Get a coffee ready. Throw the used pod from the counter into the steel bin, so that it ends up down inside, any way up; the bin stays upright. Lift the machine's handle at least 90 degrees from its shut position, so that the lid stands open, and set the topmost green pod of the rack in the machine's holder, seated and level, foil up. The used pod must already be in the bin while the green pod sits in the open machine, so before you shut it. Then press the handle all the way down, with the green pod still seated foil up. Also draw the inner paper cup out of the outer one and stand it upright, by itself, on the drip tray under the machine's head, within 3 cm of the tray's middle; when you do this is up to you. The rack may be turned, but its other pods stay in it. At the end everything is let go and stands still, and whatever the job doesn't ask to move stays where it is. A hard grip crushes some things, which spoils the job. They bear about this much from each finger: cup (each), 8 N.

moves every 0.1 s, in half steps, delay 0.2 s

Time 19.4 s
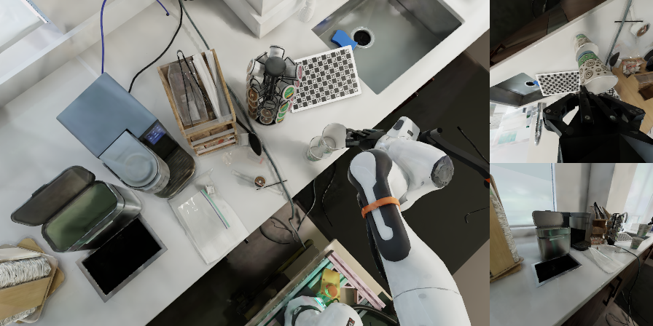C579 R584734322473581551405485474002e575647180

R473498493500496500498
R443496485500492500498
R436496482500490502498
R424498477502490504498
R421500473502488504498
R429502472502490504498
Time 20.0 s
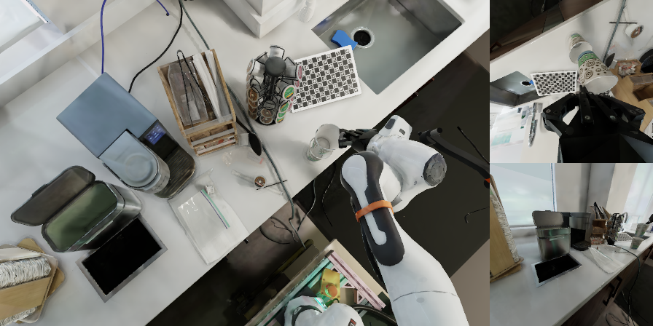C579 R577733321472582550406486470002e575647178

R425506471502492504498
R419510470502492502498
R421514473504494502498
R417518472504494502498
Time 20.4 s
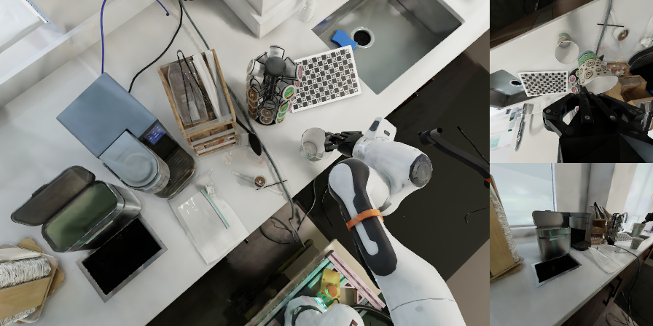C579 R565732318468582547408484465002e576647175

R417522472504496502498
R419524470504496500498
R417526470504496500498
R415526470504496500498
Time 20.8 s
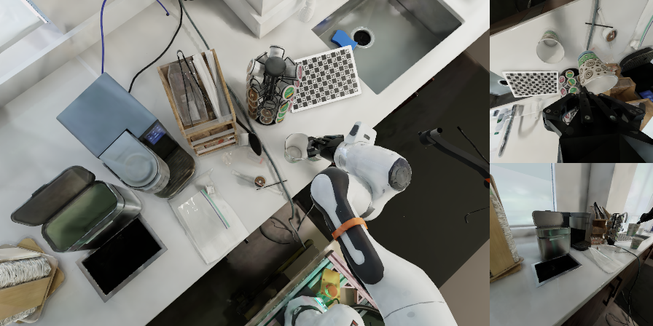C579 R552734315465582546410483461002e577647173

R417526470502496502498
R415526470
R413526472502496502498
R413526472
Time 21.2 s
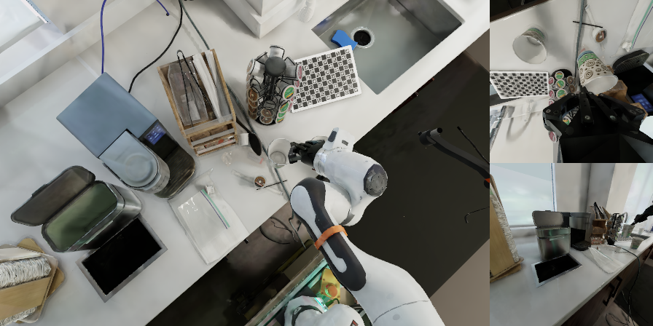C579 R539736311464582544411483458002e575647173

R411526472504496502498
R410528474504496502498
R414528474502496502498
R414530476502496502498
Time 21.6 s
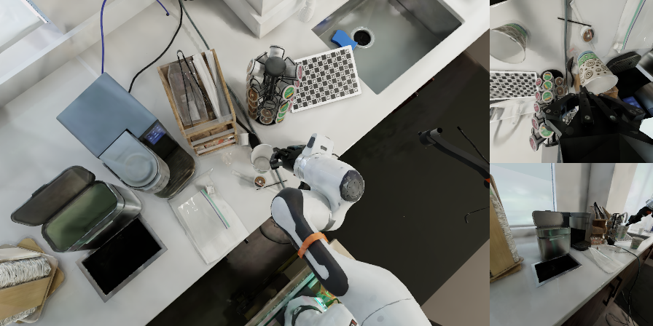C579 R525738307462582543412483455002e574646173

R414530478
R416534480502498502498
R414536480
R414538482500498502498
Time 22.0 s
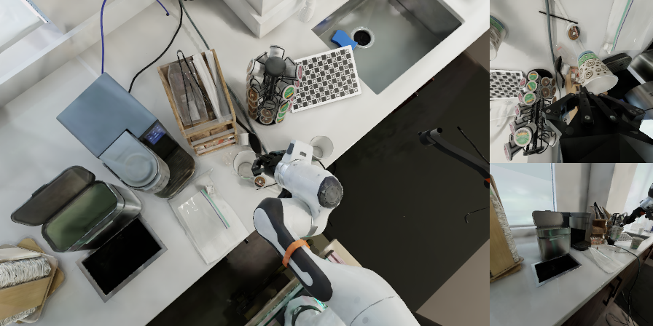C579 R511740303459581542415482451002e572646174

R415536482
R415536484500500500498
R415536484502500500498
R417534486502498500498
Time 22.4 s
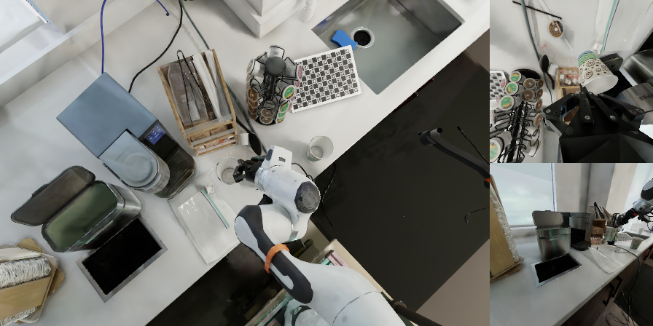C579 R497742299457581540417481448002e568646177

R417534488
R415532490502498498498
R416532492
R413532500502500498498
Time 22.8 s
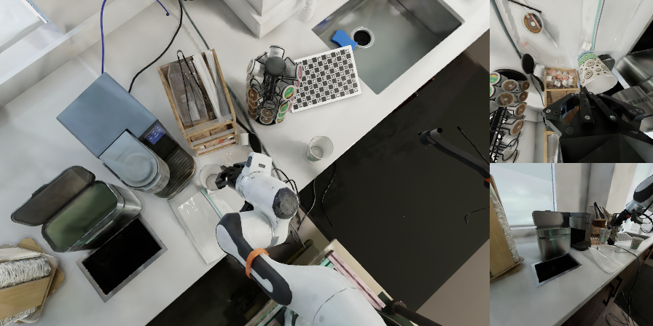C579 R483745294455581538419480446002e562646180

R413534506502500498498
R428532514
R432534532506500497498
R432536547507500495498
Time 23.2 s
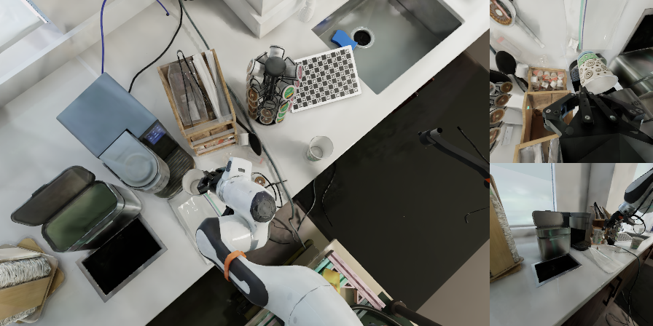C579 R469747291453581536420478444002e554646182

R435536561507502495498
R438536567507502495498
R451536561505502495498
R459532556505500495498
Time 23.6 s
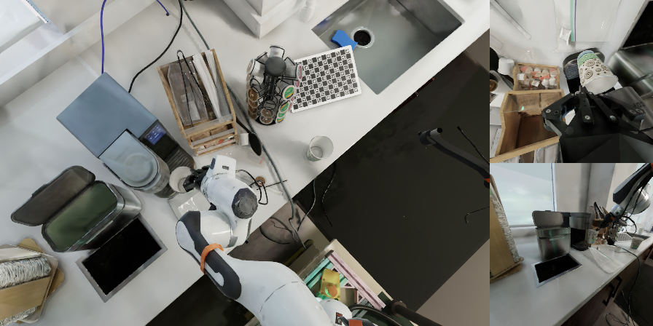C579 R459750294452580536420478444002e542648185

R468530549503500494498
R475526543
R486522537
R490522531
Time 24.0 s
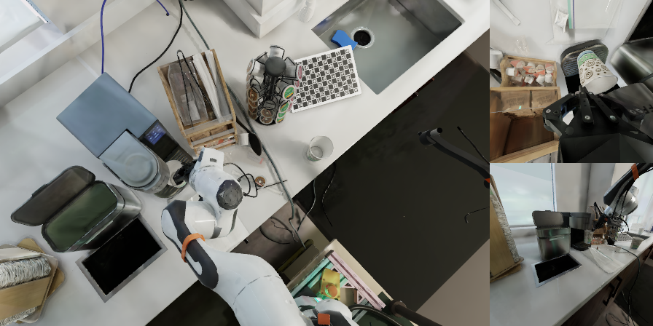C579 R451752300453580537420479444002e532651188

R493522527
R491522525
R493526523
R495530524
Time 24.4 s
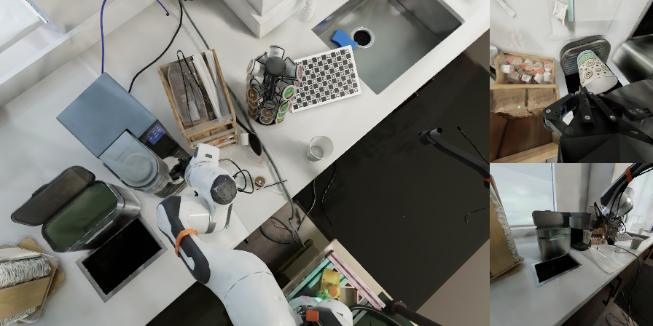C579 R449753302454581537420480444002e528653189

R500530520
R502528518
R504524515504500498514
R505518513504500498513
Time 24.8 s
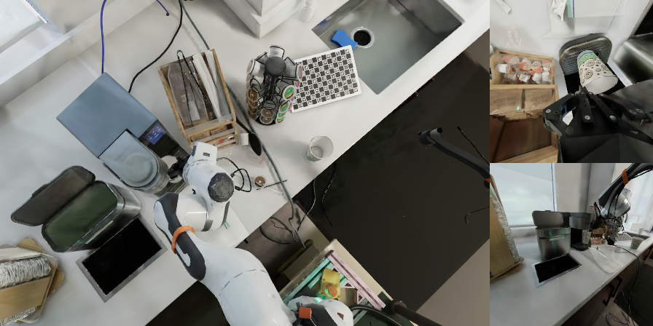C579 R447754304454581537420480444002e525654190

R507516513504500498511
R509514513
R509516513
R509514513
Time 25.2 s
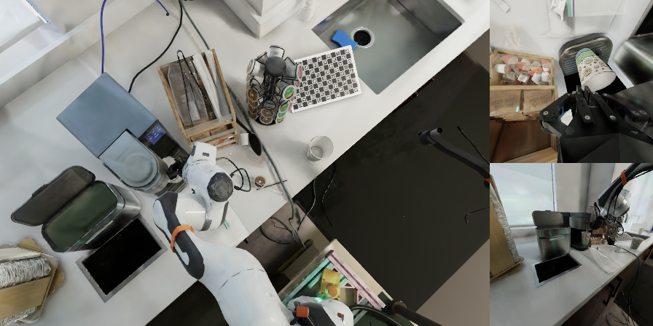C579 R447755304453581537420480444015e524655190

R505512511
R501506506
hold
hold
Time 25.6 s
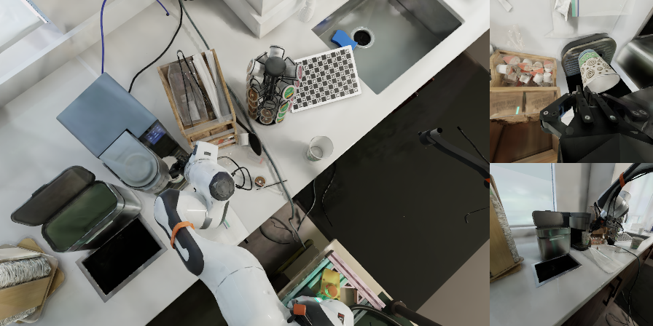C579 R448757305454581537420481443015e523655191

hold
R502496500
hold
hold
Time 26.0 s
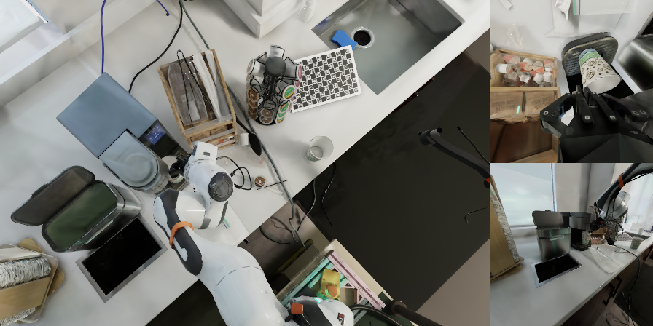C579 R448757306454580538420482443015e523656191

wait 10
R498498496
hold
hold
R500502496
R500502496
R500502496
R505488495
R511474491
R533470472
R556474452
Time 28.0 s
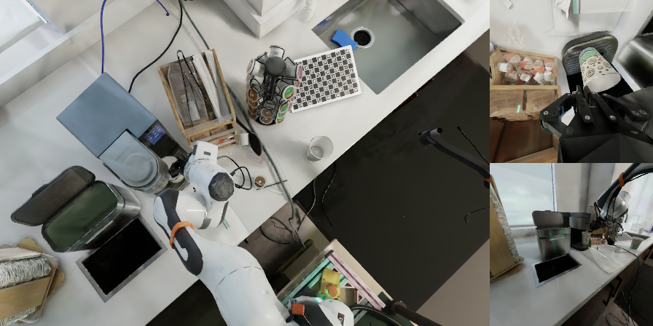C579 R448756306454580539420481443015e524655191

R559482446
R569490440496500498500
R578496439496502498500
R573500444496502496500
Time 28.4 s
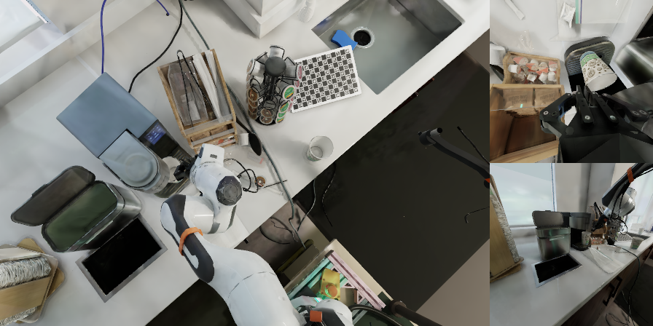C579 R454753302454580538420482443015e530652188

R580508453495504493514
R583516461493504491514
R588522468493506489511
R594526475491506487513
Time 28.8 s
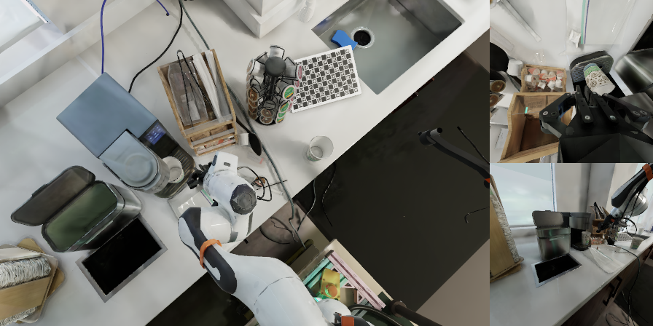C579 R465754296458583537419483444022e542648186

R595526479491508487511
R595528481489508487511
R568518484491506491506
R568518484491504491510
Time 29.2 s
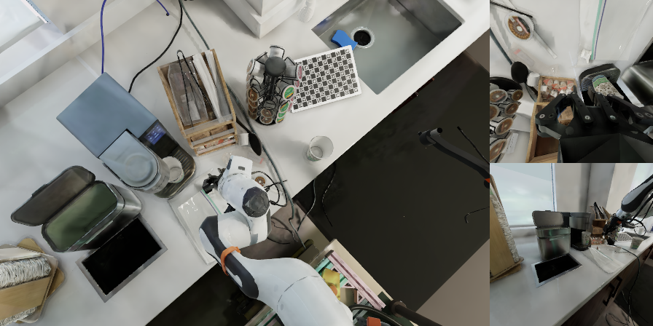C579 R479759293465587535416487447037e550647185

R570520484491504489511
R582526483490506485508
R566518486491506489500
R568518486491506489511
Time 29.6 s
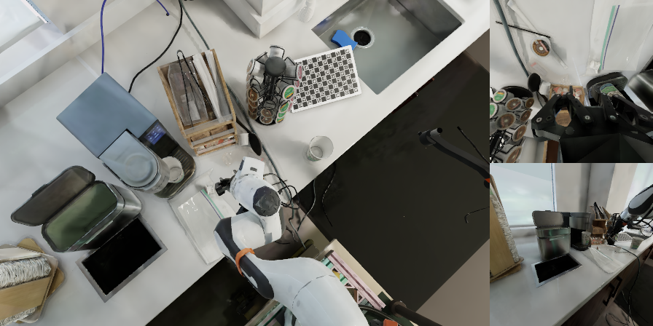C579 R490763291471590532414490450050e555646184

R572520484491506487511
R578524483492506485509
R564518487493506489500
R556516488493506491510
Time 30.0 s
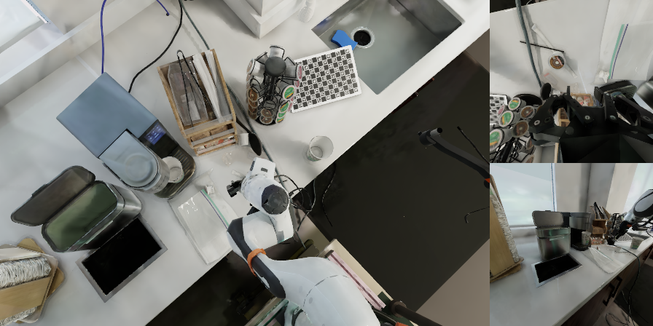C579 R501766289478593529412494452061e558646183

R550512490493504491510
R546512489493504491508
R543510493495504491500
R537508494495504491500
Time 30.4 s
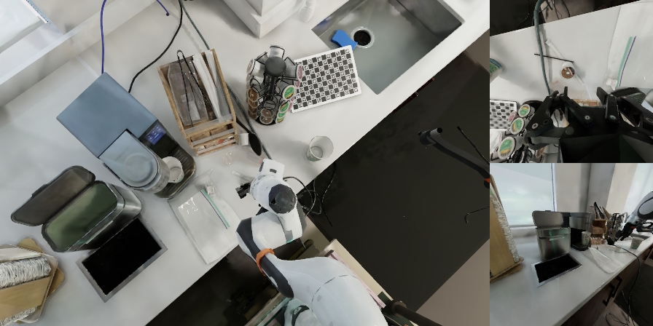C579 R509770288482595526411496454072e560646182

R531504494497504494500
R529504495497504494500
R527502495497504494500
R527502495497504494500
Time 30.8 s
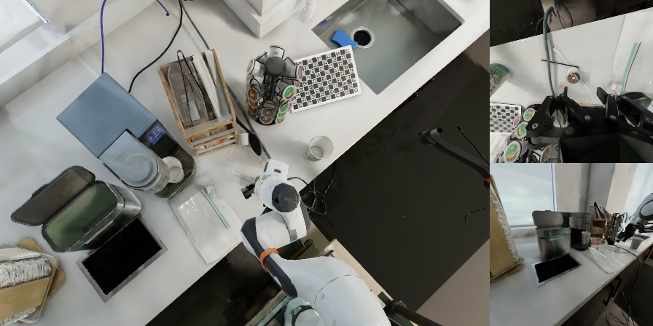C579 R514772287485596525411498455072e560646182

R527502495497504494500
R521500496
R514498498
R510496499
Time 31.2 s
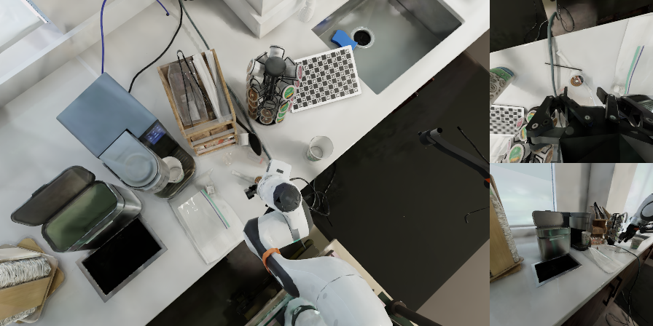C579 R516773286487596524410499456072e560646182

R508496499
R506496499
R504496500
hold
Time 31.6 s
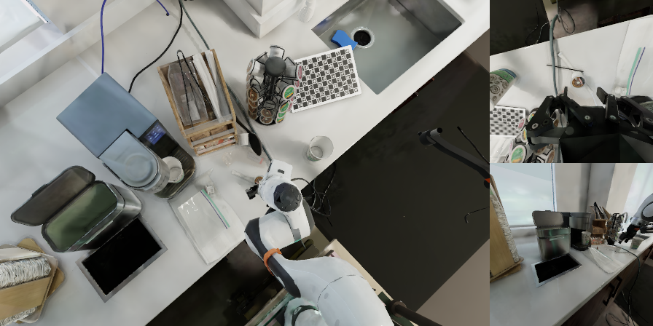C579 R518773286489597523410500456072e561646182

hold
hold
hold
hold
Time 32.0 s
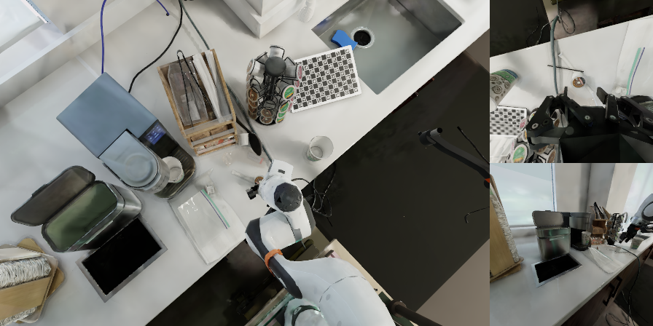C579 R518772286489597523410500457072e561646182

R497524508
R494544513
R492558517
R491564523
R495552526
R499544528504498496500
R501534530506498497500
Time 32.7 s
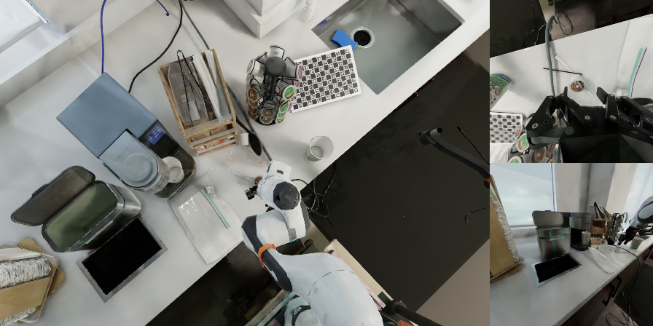C579 R517778285488597521409498458072e556646185

R501530530506498499500
R503528529506498499500
R501528526506498497500
R501526526506498497500
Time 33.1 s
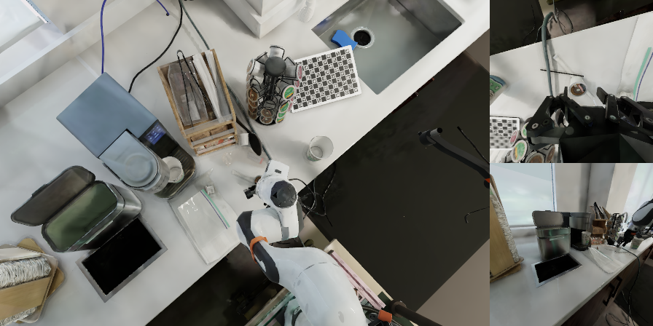C579 R516783286488597520410497458072e550647188

R499524524506498497500
R501520522506498497500
R503518523506498497500
R505514523506498497460
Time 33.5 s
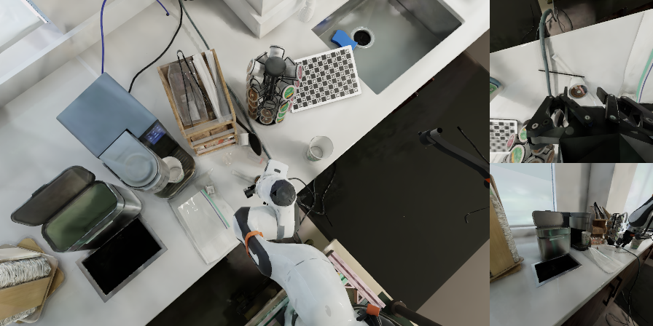C579 R515785287487597520410497457072e546648190

R508510521506498497460
R508508521506500497460
R508506521506500497460
R508506519506500497460
